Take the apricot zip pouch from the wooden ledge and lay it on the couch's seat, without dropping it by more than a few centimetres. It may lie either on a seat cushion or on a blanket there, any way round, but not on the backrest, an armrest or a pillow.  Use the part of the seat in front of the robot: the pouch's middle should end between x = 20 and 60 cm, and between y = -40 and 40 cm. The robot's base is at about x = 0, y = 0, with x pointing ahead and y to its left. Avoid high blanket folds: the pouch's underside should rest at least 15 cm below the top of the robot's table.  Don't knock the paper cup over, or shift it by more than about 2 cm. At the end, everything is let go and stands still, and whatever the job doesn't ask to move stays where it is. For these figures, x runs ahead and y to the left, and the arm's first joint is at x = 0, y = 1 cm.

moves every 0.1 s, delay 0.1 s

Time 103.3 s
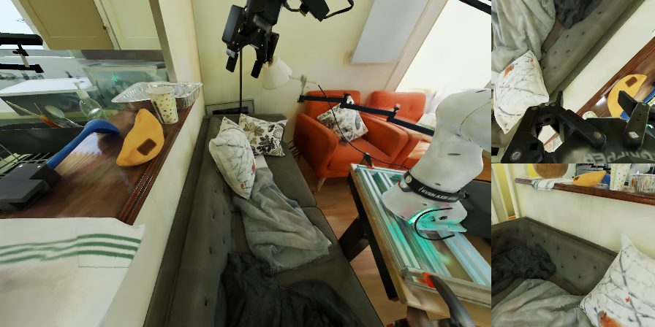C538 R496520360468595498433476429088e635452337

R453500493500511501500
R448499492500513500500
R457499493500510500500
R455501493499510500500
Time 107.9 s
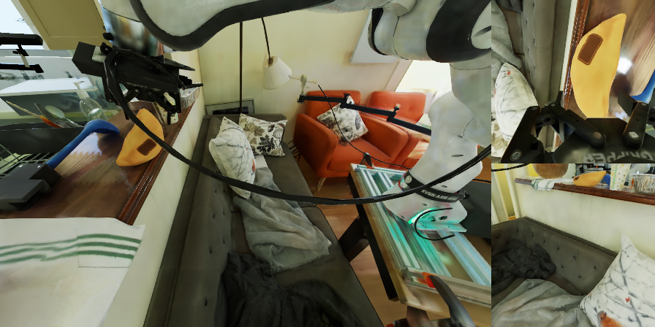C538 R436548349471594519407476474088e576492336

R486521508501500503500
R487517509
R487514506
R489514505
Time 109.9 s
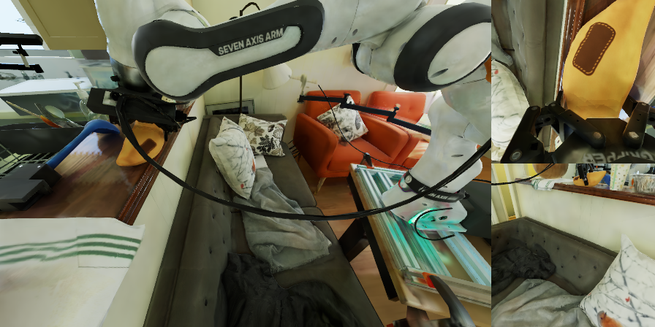C538 R429561352467592522407473473088e571501336

R503500498
R502499498
R503498498
R503498499
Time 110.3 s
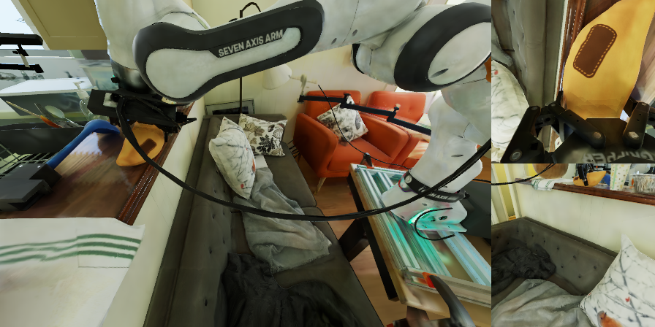C538 R429561352467592521407473473088e571501336

R502497500
R502498500
R502498500
hold
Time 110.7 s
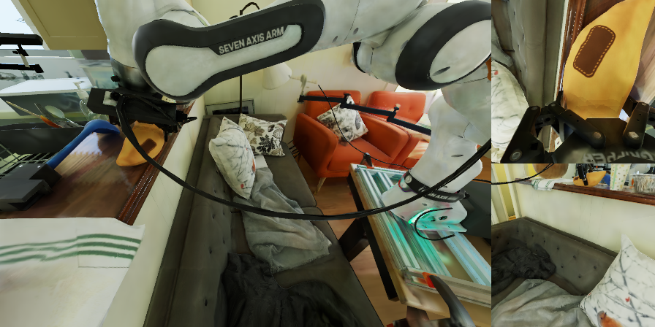C538 R429561351467592521408473473088e572501336

hold
hold
hold
hold
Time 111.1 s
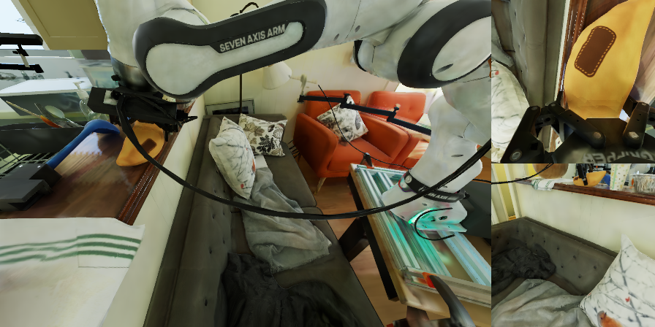C538 R430560351468592521407474473088e572500336

hold
R500500500500500500460
R500500500500500500460
R500500500500500500460
R500501501500500499460
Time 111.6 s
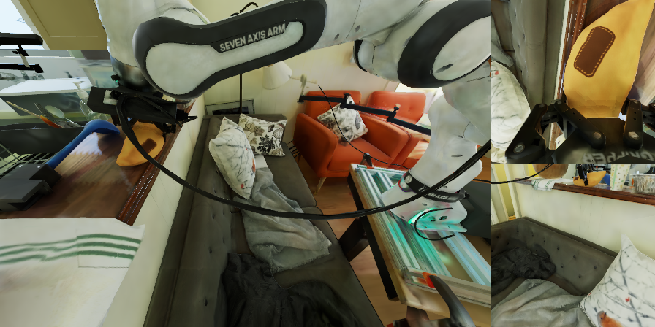C538 R430560351467592521408473473073e572500336

R500503501500501499460
R500503501500501499460
R500503501500501499460
R500503501
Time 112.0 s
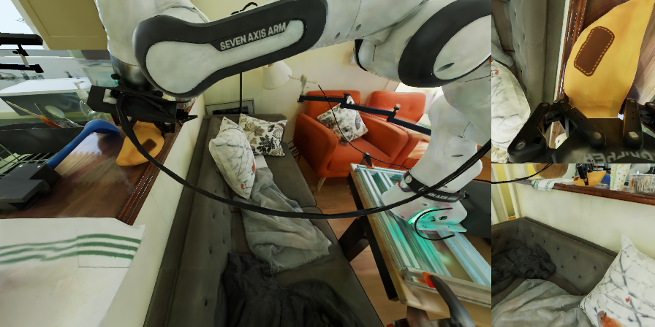C538 R430560351467592521408473473070e572500336

R500503501
R500503501
R499503500
R511481497
R523460494
R537440490
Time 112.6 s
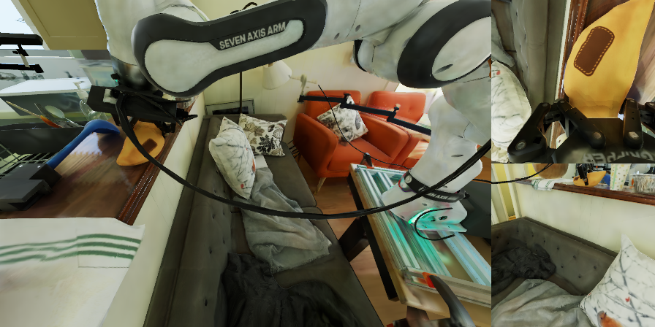C538 R430560352468593521407474473069e573499336

R548423486500500501460
R543433487500500501460
R535452491500500501460
R525474496500500501460
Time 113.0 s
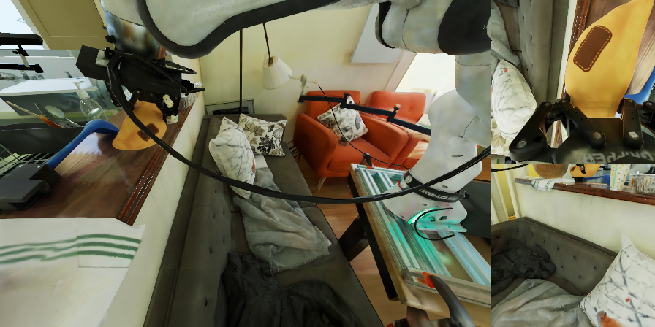C538 R437545349468593520407474473066e578488335

R516489499
R510493499
R506490499
R504487499501501503490
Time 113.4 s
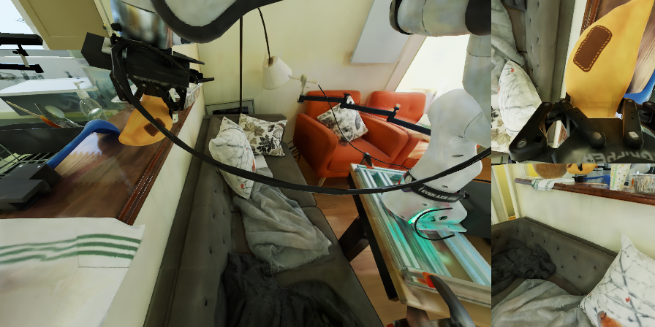C538 R442543348470593520407476473066e582482335

R504490499
R503496499
R501502500
R499505501
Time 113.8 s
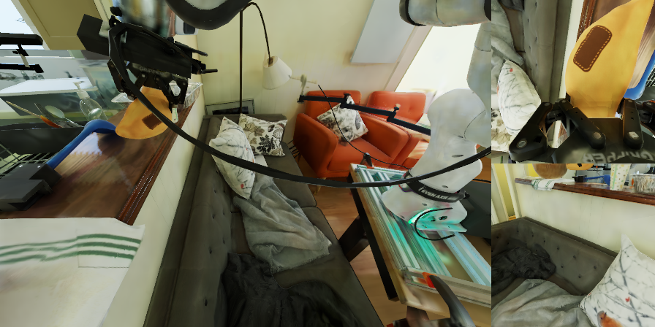C538 R443538348468593520407473474066e585479335

R498505502
R497503502
R497500502
R496499501
